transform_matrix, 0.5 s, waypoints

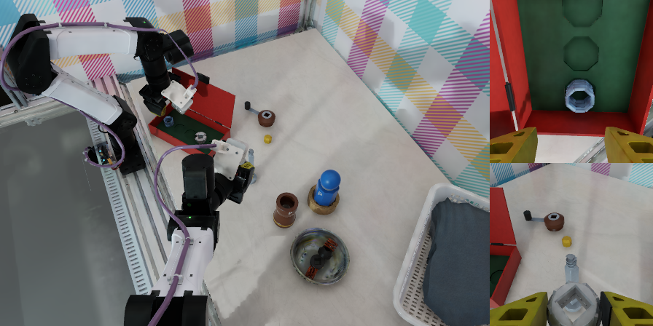R 226 11 174, 72 58 -38, 62 -78 0, 33. L 146 330 81, 4 2 -100, -83 -55 -4, 43. Camera 46 -413 865, 23 50 -83, 91 -42 0
right matrix: 0.297 0.624 0.723 0.226 0.236 -0.781 0.578 0.011 0.925 -0.001 -0.380 0.174; gripper: 0.033
left matrix: 0.555 -0.831 0.038 0.146 -0.832 -0.555 0.016 0.330 0.008 -0.040 -0.999 0.081; gripper: 0.043

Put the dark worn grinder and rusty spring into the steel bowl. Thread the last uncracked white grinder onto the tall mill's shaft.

right matrix: 0.301 0.627 0.719 0.226 0.242 -0.779 0.578 0.011 0.922 0.000 -0.386 0.174; gripper: 0.027
left matrix: 0.553 -0.833 0.008 0.139 -0.833 -0.553 0.009 0.329 -0.003 -0.011 -1.000 0.080
